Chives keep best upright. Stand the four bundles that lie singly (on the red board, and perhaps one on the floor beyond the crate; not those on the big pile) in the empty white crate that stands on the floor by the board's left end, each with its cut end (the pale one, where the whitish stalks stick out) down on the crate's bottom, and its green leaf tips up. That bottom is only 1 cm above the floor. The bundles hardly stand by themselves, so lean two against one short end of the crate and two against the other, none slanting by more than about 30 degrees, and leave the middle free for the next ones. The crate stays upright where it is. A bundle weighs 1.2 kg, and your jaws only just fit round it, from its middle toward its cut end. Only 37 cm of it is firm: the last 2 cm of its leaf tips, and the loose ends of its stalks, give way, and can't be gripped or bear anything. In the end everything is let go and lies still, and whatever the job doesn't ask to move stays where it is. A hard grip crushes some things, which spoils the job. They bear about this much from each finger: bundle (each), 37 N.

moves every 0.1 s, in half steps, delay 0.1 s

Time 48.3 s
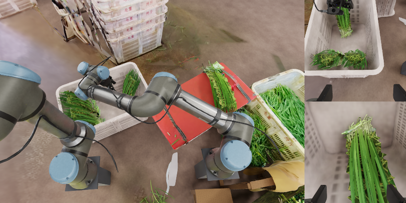C561 R428757420541591510474502596088 L321682346552582523541500409088

R517360490498536521500
R533378492498536521500
R561404494500536522500
R578418495502538522500
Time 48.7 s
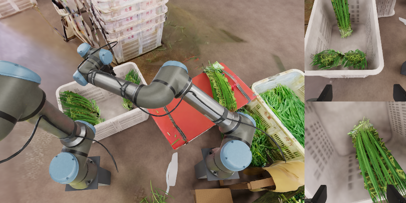C561 R431733418530595500496501600088 L321682346552582523541500409088

R607446496503538520500
R624462498503536520500
R645482498504536521500
R650486498506536522500
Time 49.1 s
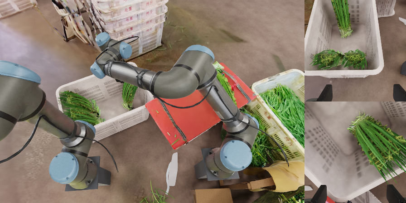C561 R454724417515599496522501598088 L321682346552582523541500409088

R656492499506536522500
R655492500507536520500
R655494500508536518500
R655492500510538519500
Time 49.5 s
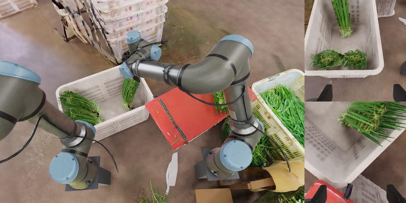C561 R479723417503600498541501591088 L321682346552582523541500409088

R655492500511538520500
R656492503512536518500
R656494503513536516500
R657494501513536516500
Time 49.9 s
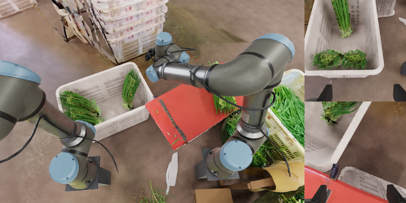C561 R511722417491599506563501578088 L321682346552582523541500409088

R655494500515538517500
R655492500516536515500
R657492501516536513500
R657492501517536511500
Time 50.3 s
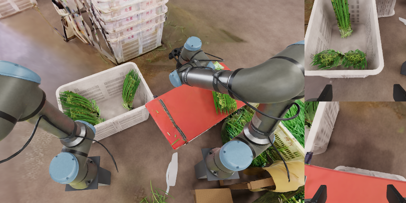C561 R540722417484597519579501561088 L321682346552582523541500409088

R657494501519538512500
R657494501519536512500
R659494502520536510500
R657494501520536508500
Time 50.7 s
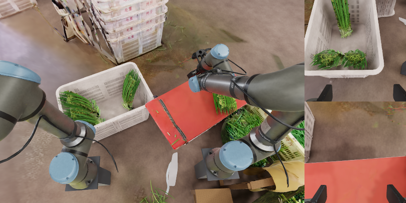C561 R565721417484593532590501544088 L321682346552582523541500409088

R655494500519536506500
R653494501519536506500
R631494501517530505500
R608498499514526503500
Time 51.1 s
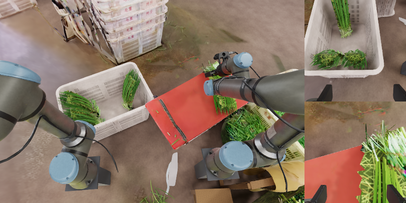C561 R593720418489588546597500523088 L321682346552582523541500409088

R572498499510516502500
R548498500506512502500
R520498499
R509500499
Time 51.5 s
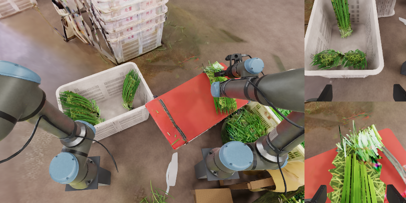C561 R606720418492585552599501513088 L321682346552582523541500409088

hold
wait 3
R499506508
R498516514
R497538529
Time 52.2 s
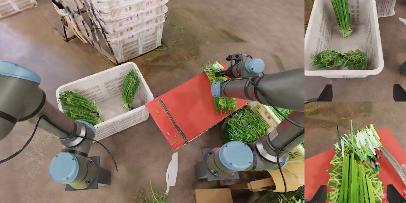C561 R606720418492585552599501512088 L321682346552582523541500409088

R495552539
R493556543
R493550538501500498500
R494540530
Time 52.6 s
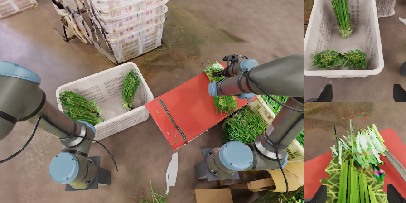C561 R606729425492585552599501512088 L321682346552582523541500409088

R495536528
R497532524
R496532526
R497532524
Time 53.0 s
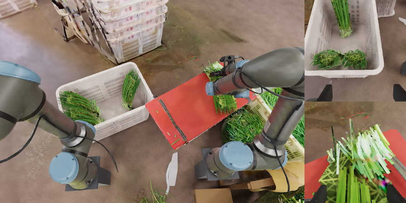C561 R605735430493585553599500513088 L321682346552582523541500409088

R496530526
R498528516
R497526507
R501518477
